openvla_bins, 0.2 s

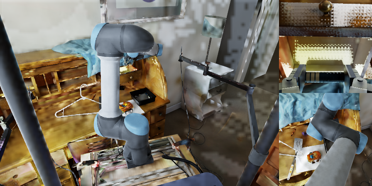R -84 -235 1383, -28 53 80, -83 29 -48, 46. Camera 816, 0 -86 -51

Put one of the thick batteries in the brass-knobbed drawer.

126 133 136 128 128 128 17
